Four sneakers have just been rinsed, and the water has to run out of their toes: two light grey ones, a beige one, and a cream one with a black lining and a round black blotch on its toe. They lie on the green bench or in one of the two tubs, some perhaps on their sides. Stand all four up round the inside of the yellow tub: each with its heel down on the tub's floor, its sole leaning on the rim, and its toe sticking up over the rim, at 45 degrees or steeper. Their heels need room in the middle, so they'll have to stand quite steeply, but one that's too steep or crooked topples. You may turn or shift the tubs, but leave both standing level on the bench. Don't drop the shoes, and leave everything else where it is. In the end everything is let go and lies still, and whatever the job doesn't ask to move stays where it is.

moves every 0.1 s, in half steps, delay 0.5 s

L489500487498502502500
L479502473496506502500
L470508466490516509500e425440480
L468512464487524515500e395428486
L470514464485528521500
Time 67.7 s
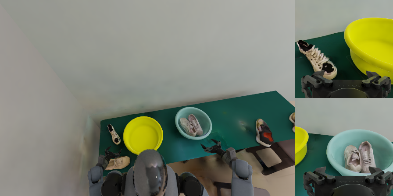C551 R614759338469559575592501538103e608731197 L422796337525559577596497471104e432761193

L474512467485528519500
L476510469485528519500
L476510471485528519500
L480508471487528519500e427438516
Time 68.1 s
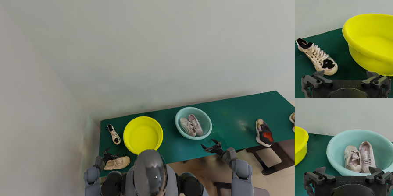C551 R614759338469559575592501538103e608731197 L418796332529563572593500463104e424755191

L480508471487528519500e433436518
L492506468483528517500
L500500472483528517500
L513492477485528517500
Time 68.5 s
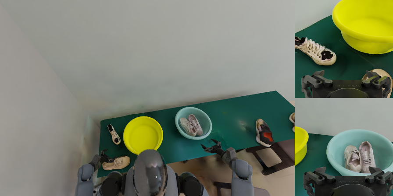C551 R614759338469559575592501538103e608731197 L414799325533574558582507444104e407743192

L523486481485530517500
L519484475483530517500
L508482470483530515500
L498486466483528515500e458438538
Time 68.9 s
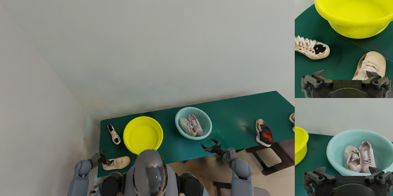C551 R614759338469559575592501538103e608731197 L411800319534584543568510427104e393732197

L492490464485528515500e462432536
L497496474490518509500
L497510482490516509500
L499518482489518511500
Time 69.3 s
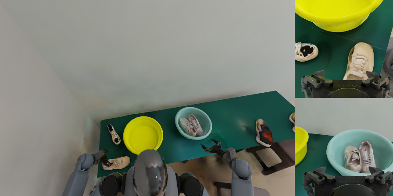C551 R614759338469559575592501538103e608731197 L414797314531592525550507414104e383723204

L499516484490518509500e474458539
L501510490494510504500e483460525
L502510494496506502500
L502512498496504502500
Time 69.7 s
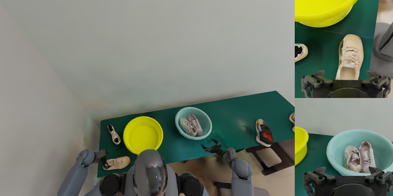C551 R614759338469559575592501538103e608731197 L413796308525596512535502406104e376713211

L500514500496506504500
L500514500498506502500
L502512498498504502500
L502514498496504502500
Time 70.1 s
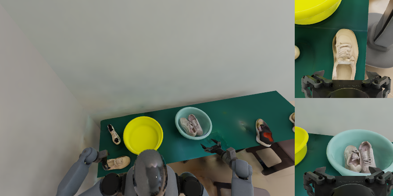C551 R614759338469559575592501538103e608731197 L413799305521598504525499403104e372708217

L502510500
L500504500
hold
hold
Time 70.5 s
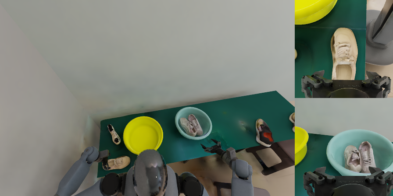C551 R614759338469559575592501538103e608731197 L414801305520598502521497402104e370707220

hold
L504532500502500502500
L508562498506500504500
L512562491504502504500
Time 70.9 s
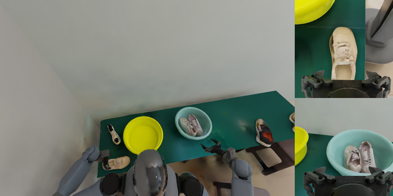C551 R614759338469559575592501538103e608731197 L414802305519598500520496402104e369706223

L514554493
L512550497
L506544496
L502524496e497512510
L502520498e496512508
L502520504
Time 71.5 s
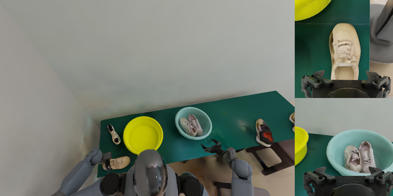C551 R614759338469559575592501538103e608731197 L415813305517599504520501402104e368706225

L502522502
L502518500
L502514500
L502512500
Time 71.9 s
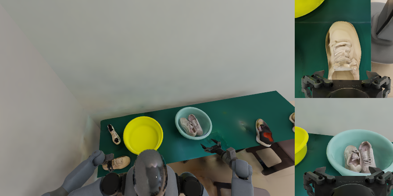C551 R614759338469559575592501538103e608731197 L417820305517599503519500402104e366706230

L502512500
L500512500
L500512502
L500508502
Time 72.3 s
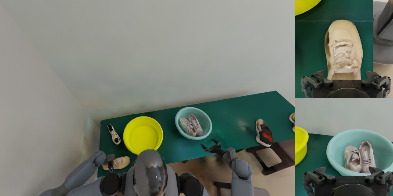C551 R614759338469559575592501538103e608731197 L417824305517599504519500402104e365707233

hold
hold
hold
hold
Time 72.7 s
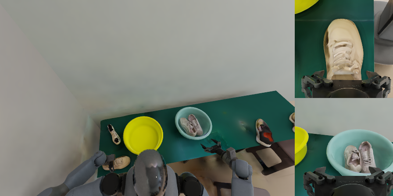C551 R614759338469559575592501538103e608731197 L418827305517599504519500402104e364707235

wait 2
L500500500500500500460
L500500500500500500460
L500500500500500500460
L500500498500500500460
L500500498500500500460
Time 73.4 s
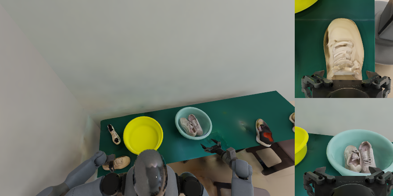C551 R614759338469559575592501538103e608731197 L418827305517599503519500402104e364707236

L500500498500500500460
L500500498500500500460
hold
hold
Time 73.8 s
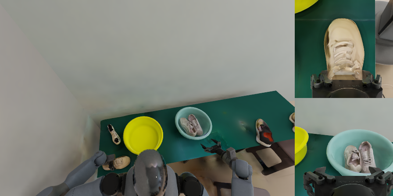C551 R614759338469559575592501538103e608731197 L418827306517599504519500402079e364707236

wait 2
L500478498
L500454500
L506418504502502492490
L510394505503502486460
L513386511507504486460
L517388513509508485460
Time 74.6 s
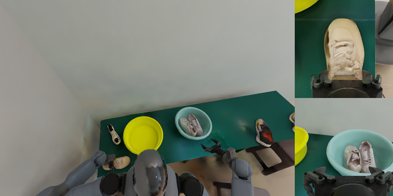C551 R614759338469559575592501538103e608731197 L418826305516599503519500402078e365707234

L525392523509512483490
L532396530509514483490
L540404542511516483490
L547412550511518481490e476494545
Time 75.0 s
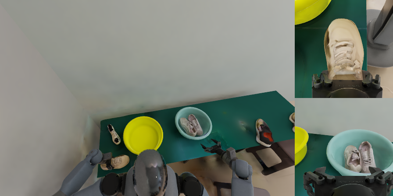C551 R614759338469559575592501538103e608731197 L419810304523597503519498402075e369708224

L553424555509520481490e469484566
L555434557507520482490
L553448553507516484490
L545458548505514486490
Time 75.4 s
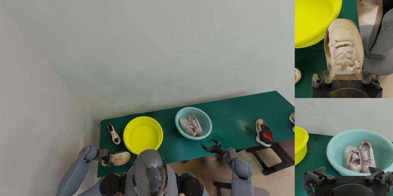C551 R614759338469559575592501538103e608731197 L425788308536593505510501401075e371711220

L545462546505512486490
L524478529504506492490
L525482527502506492490
L542476536499508488490
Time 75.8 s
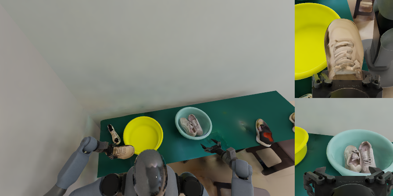C551 R614759338469559575592501538103e608731197 L437773319550587503497506400075e365711233

L551470545501508486490
L528482529502504492490
L530486528499500490490
L546480538499500486490
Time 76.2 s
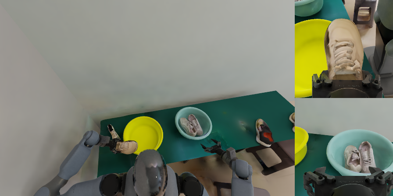C551 R614759338469559575592501538103e608731197 L445767326557582502490509401075e362710245

L554478543499502484490
L531488526499502490490
L531492526497498490490
L548488535495496486490
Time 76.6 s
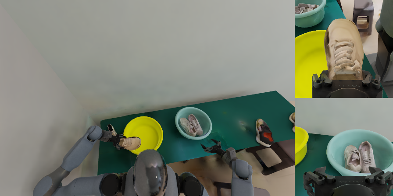C551 R614759338469559575592501538103e608731197 L453763333563577499487509401075e361708256

L558488539495496484490
L531494524497496490490
L533498522498494492490
L552494533495492486490
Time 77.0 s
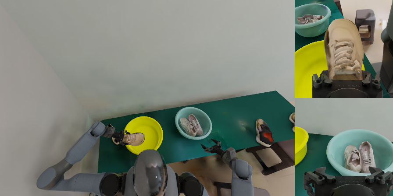C551 R614759338469559575592501538103e608731197 L462760340570571498488510401075e361707265

L562496535495492484490
L533498522497494490490
L535500520497494490490
L554500529497492486490
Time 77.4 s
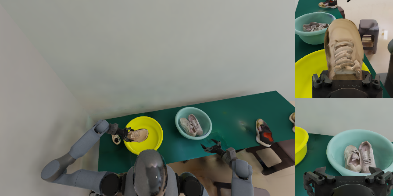C551 R614759338469559575592501538103e608731197 L471758347576565499492508401075e362706274

L564504531495492484490
L564506531495490484490
L562508533497490486490
L564510529497492484490
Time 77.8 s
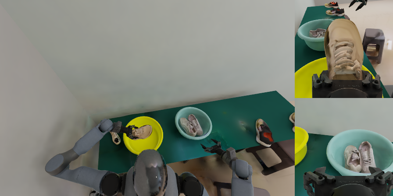C551 R614759338469559575592501538103e608731197 L481758353581558502498505400075e364707281

L539504518499496490490
L537508516500498492490
L554508527501494488490
L566512529499494486490e529504555
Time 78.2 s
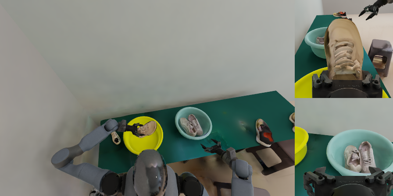C551 R614759338469559575592501538103e608731197 L494759360587550506506502400075e366708290

L539506516500498492490e520490537
L533510518502498494490
L543512524501498490490
L547518517499500490490
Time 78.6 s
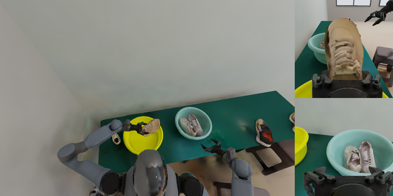C551 R614759338469559575592501538103e608731197 L504762365590543510511500401075e369711298

L535514518500498492490e526498537
L521506515502498494490e517486525
L512508507
L508508506502500496490
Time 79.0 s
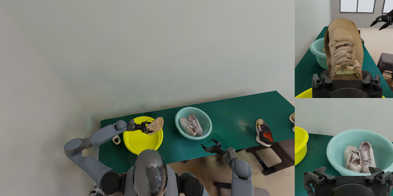C551 R614759338469559575592501538103e608731197 L513765369592537512513499401075e374711306

L508510504
L506510504502500496490
L506504504e509486514
L504506502e511482513
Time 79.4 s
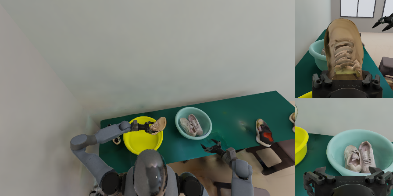C551 R614759338469559575592501538103e608731197 L519769372593534513514498401075e379713313

L506502504502500496490
L506500504
L504502502
L504496502e506490508
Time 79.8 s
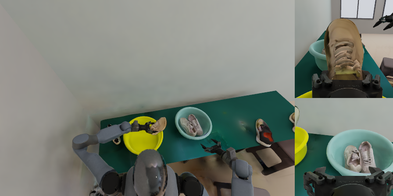C551 R614759338469559575592501538103e608731197 L520772372594532513514498401075e380714315

L502494502e504488506
L502490502
L502490502
L504488502
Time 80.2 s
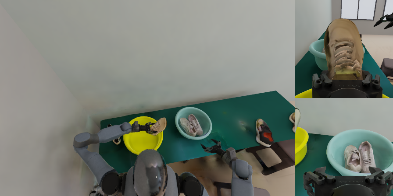C551 R614759338469559575592501538103e608731197 L521775373594531513514498401075e382712317

L504488502
L502492500
L502494500
L502496500
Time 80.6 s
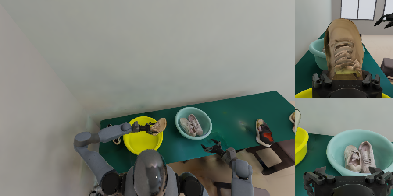C551 R614759338469559575592501538103e608731197 L521775373594531513514498401075e383711318

hold
hold
hold
L500528498500502498490
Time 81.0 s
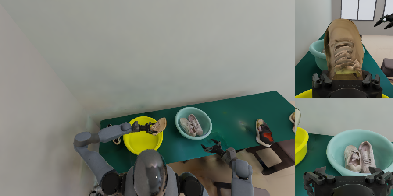C551 R614759338469559575592501538103e608731197 L521775373594530513514498401075e383711318

L498558498500504498490
L494572500498504502490
L492568502e523508523
L496556502e523502525
L494554500
L496542504
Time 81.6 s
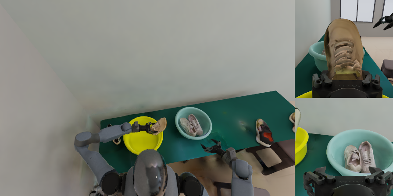C551 R614759338469559575592501538103e608731197 L522776373595528512513499401075e383712319

L496528502
L498524500e517488517
L498524500e519486521
L496526500
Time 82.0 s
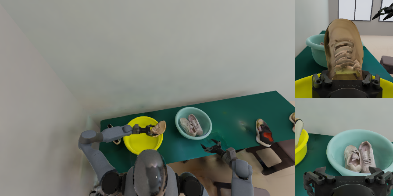C551 R614759338469559575592501538103e608731197 L521788372595529511511499401075e388715322

L494518504
L496518502
L498516498e513494511
L498516498e515490513
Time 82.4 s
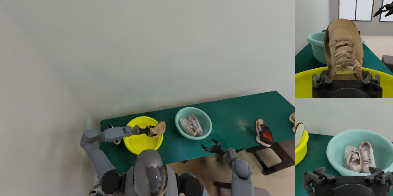C551 R614759338469559575592501538103e608731197 L522793372595528511512499401075e390716325

L498514502
L496516504
L496512502
L498510498
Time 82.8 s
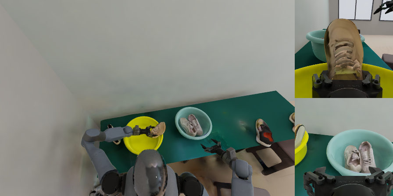C551 R614759338469559575592501538103e608731197 L521796373595529511512499401075e392716326

L498506498
L498506498
L498506498
L498506498
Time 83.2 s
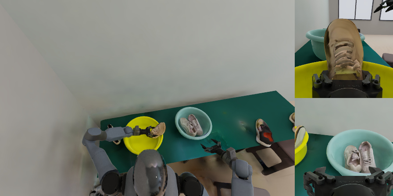C551 R614759338469559575592501538103e608731197 L521798373595529511512499401075e394715328

L498506498
L498504500
L498504500
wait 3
L500502500500500500529
L500502498500500500529
L500500498500500500526
L500498500500500500510
hold
hold
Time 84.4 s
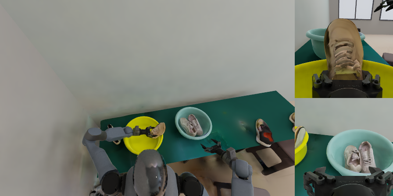C551 R614759338469559575592501538103e608731197 L521798373595529511512499401076e394715328

hold
hold
hold
hold
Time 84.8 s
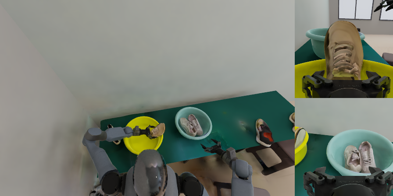C551 R614759338469559575592501538103e608731197 L521799373595529511512499401103e393715327

L474496497
L446492497498498500500
L432486496
L435478489498498502500
L435472489
L458480492500498500500
L447466491498492502500
L427442482496488502500
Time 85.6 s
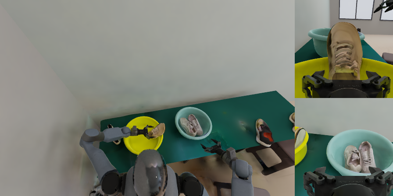C551 R614759338469559575592501538103e608731197 L514797372595529512513498401103e389713324

L417424482498486500500
L425418476498488500500
L424420474496488498500
L424422472498488498500
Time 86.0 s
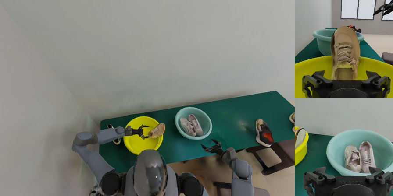C551 R614759338469559575592501538103e608731197 L502792371594530514515497401103e380708315

L430444472496486500500
L441458475496486500500
L444466473496488502500
L465478484498492502500
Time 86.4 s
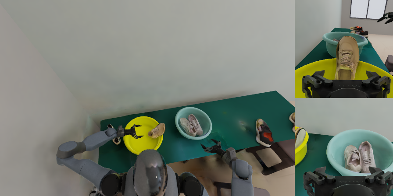C551 R614759338469559575592501538103e608731197 L485777368592532522525495403103e368702294

L465484484498488502500
L447490475494484506500
L438488471494482506500
L442492471494480508500
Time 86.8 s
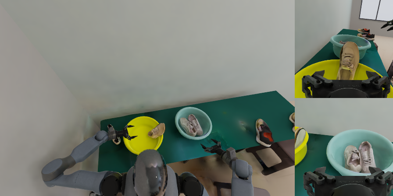C551 R614759338469559575592501538103e608731197 L470767363589534531535492407103e361705268

L440500469493476510500
L450500473492480508500
L450504473494482508500
L444510469493480510500
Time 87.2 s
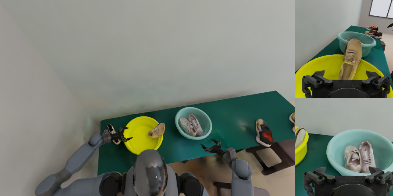C551 R614759338469559575592501538103e608731197 L459765358584539538545491411103e362712249

L444512469492480508500
L446510471494484508500
L446510473494486506500
L453508479496488506500
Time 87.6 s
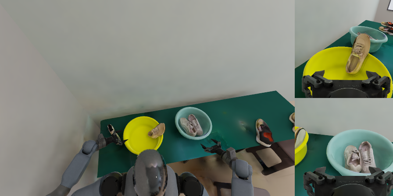C551 R614759338469559575592501538103e608731197 L447765353574546549559490420103e368720229

L459508482496490504500e516476467
L475506487496492502500e509472479
L477502491498494502500
L480496493
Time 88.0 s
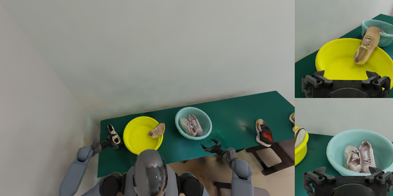C551 R614759338469559575592501538103e608731197 L435767347564553556570490429103e374722216

L480494495498496502500
L480496497e502476494
L486496497e500470496
L486500497498498502500
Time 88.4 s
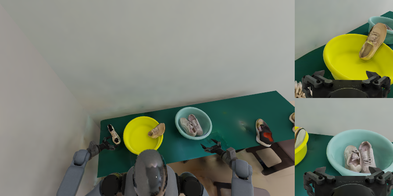C551 R614759338469559575592501538103e608731197 L428768344558556559575491434103e378719210

L486498499
L486498497
L488498497500498500500e502478496
L490500499e500478498
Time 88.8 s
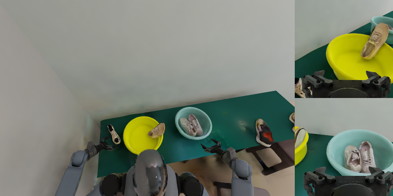C551 R614759338469559575592501538103e608731197 L424767343557557559576491436103e379717208

L496502498
hold
hold
hold
